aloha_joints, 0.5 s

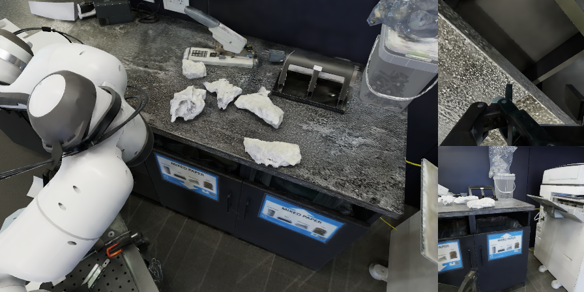R joints 13 65 84 -110 -91 108 45, 171 656 88, 27 26 -93, -95 22 -21, 61. Camera 271 -220 749, 32 49 -81, 84 -54 1
[0.220, 1.136, 1.472, -1.918, -1.582, 1.877, 0.792, 0.69]

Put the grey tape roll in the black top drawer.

[0.433, 1.168, 1.418, -1.602, -1.632, 1.869, 0.936, 0.69]
